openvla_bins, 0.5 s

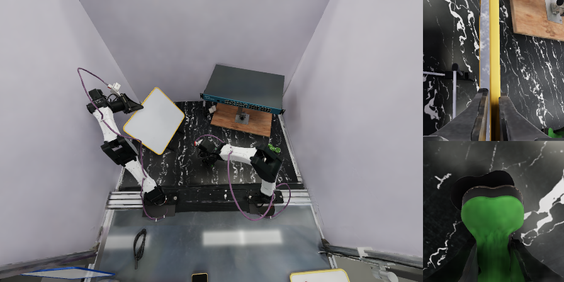R -15 132 986, -31 23 92, 68 -62 38, 23. L -413 -202 899, 65 -44 62, 66 -9 -75, 6. Camera 965, -1 -49 -87

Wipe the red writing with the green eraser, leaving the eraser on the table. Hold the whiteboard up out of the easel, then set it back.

128 132 136 128 128 127 0 129 128 128 128 128 128 0
